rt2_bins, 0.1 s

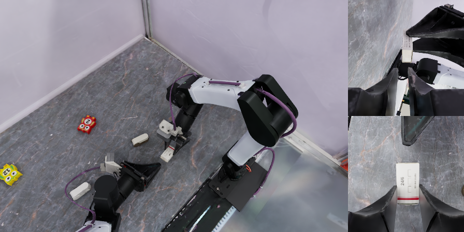R 198 -187 84, -14 81 -57, 98 18 1, 31. L 192 -112 82, 18 -94 -28, 6 -27 96, 14. Camera -1 8 805, 34 -36 -87, -72 -70 1

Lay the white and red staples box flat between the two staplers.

0 128 129 129 129 127 129 170 129 128 128 128 128 128 228
